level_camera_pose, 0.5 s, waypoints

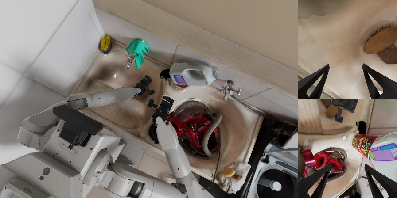R 116 1096 219, 26 82 50, 35 -57 74, 89. L -20 1360 462, 22 78 58, -63 57 -52, 89. Camera 1549, 0 97 23, 100 0 0
R529774305526582550535443574089 L495840365522578558437557448089

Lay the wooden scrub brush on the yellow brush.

L488868357488586550411513456089
